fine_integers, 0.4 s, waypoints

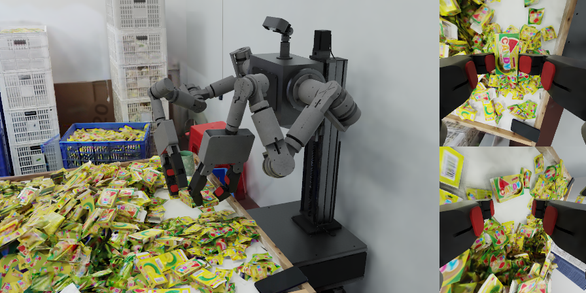R 477 0 66, -6 62 -78, -9 78 62, 106. L 434 303 148, 16 -24 -96, -99 -10 -14, 28. Camera 903 1675 883, -32 -88 -34, -94 34 0
47674,-49,6558,1615,-29343,-10231,10600,43355,30328,14777,22411,-20603,4318,2779

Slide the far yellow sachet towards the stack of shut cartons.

48039,-1102,5781,1511,-29409,-10226,10568,43353,30331,14768,22411,-20602,4316,1811
